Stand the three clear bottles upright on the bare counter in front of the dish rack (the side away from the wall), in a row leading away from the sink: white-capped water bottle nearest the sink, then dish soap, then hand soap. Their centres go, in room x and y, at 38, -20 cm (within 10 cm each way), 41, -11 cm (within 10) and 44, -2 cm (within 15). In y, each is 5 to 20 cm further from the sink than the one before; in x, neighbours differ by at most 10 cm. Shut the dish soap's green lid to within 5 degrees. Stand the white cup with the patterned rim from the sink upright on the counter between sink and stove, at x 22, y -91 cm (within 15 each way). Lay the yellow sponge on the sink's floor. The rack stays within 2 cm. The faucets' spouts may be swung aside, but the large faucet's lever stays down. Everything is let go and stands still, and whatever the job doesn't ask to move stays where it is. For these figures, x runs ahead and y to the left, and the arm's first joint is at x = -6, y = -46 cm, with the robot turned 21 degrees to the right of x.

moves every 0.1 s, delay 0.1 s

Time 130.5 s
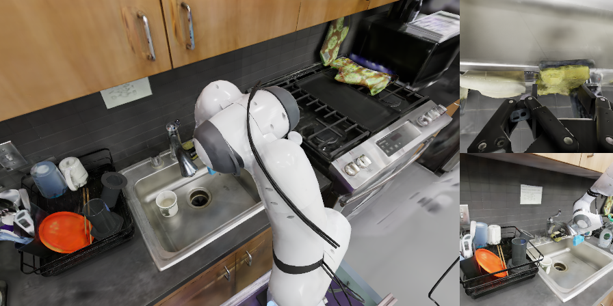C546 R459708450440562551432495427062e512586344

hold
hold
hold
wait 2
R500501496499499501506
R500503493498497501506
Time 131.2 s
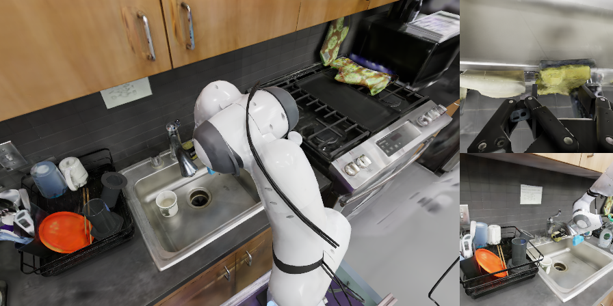C546 R458708451440562551432495427062e512586344

R500504492498497501505
R500505493498497502500
R500505493498497502500
R501507494499497502500
R500508494499497502500
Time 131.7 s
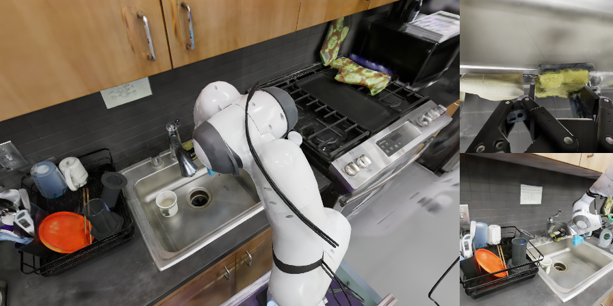C546 R458709450440562551432495426068e511587344

R500508495499497502500
R499507496499497503500
R499504496500497503500
R499501497500498503500
R499499498500498503500
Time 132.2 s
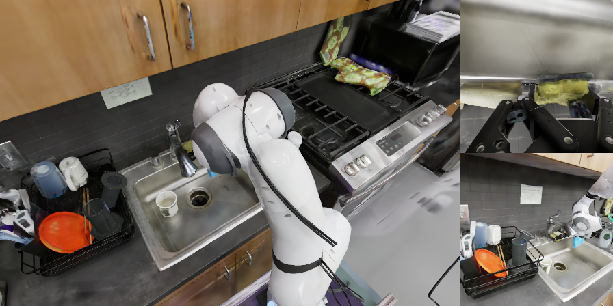C546 R458712449440563550433495426068e510588345

R499498498500498503500
R499498498500498503500
R500499498500498502500
R501500497
R501500496
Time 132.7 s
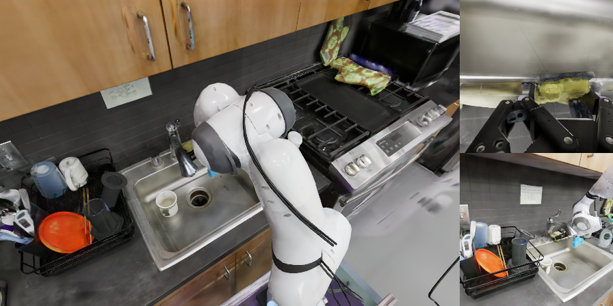C546 R458712450439562549433493426068e511588345

R500500496
R500499496
R500498498
R500497499
R500497499
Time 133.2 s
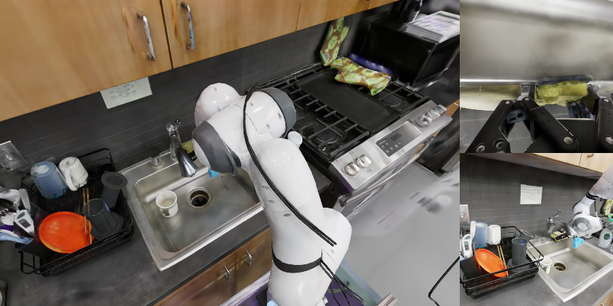C546 R458712449438562548434493425068e511588345

R500497499
R500497499
R501498499
hold
hold
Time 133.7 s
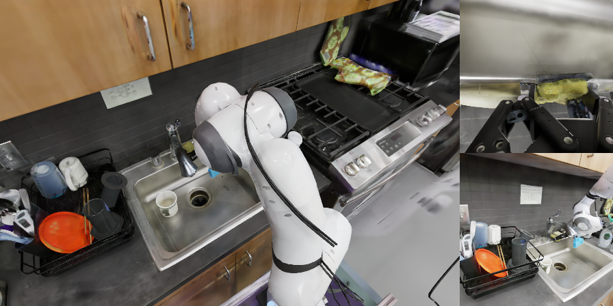C546 R458712449438562548435493425068e511587345

hold
R500501500500500500460
R500501501500500500460
R500501501500500500460
R500501501500500500460
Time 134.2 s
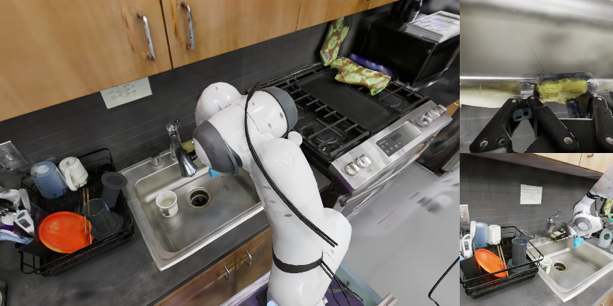C546 R458712449438562548435493425057e511587345

R500501500500500500460
R500501500500500500460
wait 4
R505498501500501500490
R510495502500502500490
R513493500500503500490
R515490498500503501490
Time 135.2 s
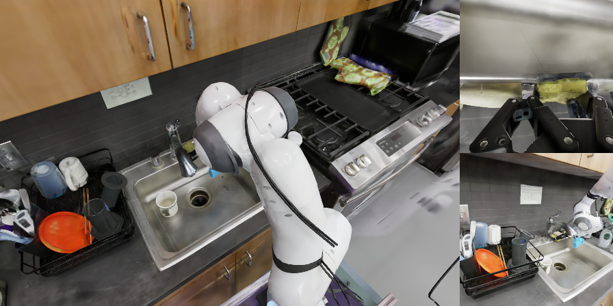C546 R459711449438562549434493425057e512587345

R513488494
R511486491
R508485489
R507484489
R508485489
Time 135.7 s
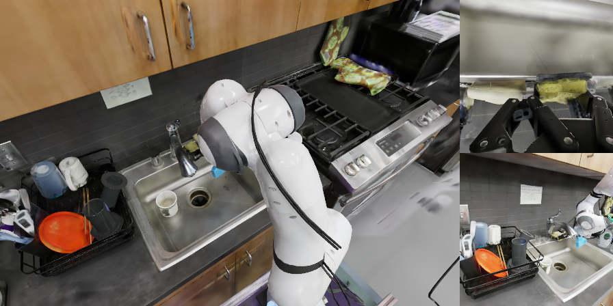C546 R462709447438561549433492426057e515584343

R508485489
R507488492
R506491495
R504494498
R504496499
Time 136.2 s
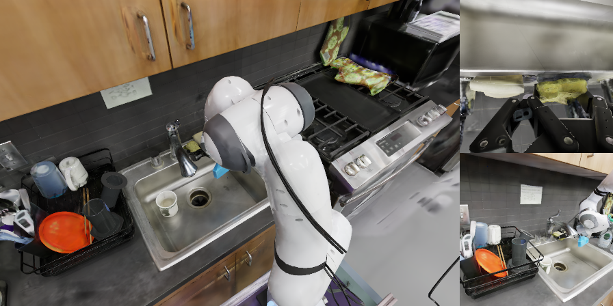C546 R464706444438561549433491426057e517581341

R503496500
R503497500
R502497500
hold
hold
